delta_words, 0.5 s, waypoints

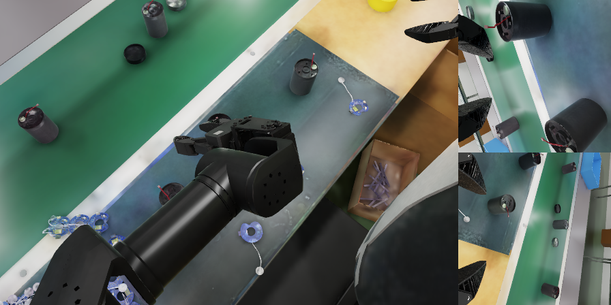R 367 568 555, -79 55 27, 33 1 94, 92. L -82 665 329, -62 65 43, -74 -31 -60, 59. Camera 792, 0 92 39, 100 0 0

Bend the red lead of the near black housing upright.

L left 68 down 28 near 71 tipnear 15 ccw 8 tipright 22 open 1
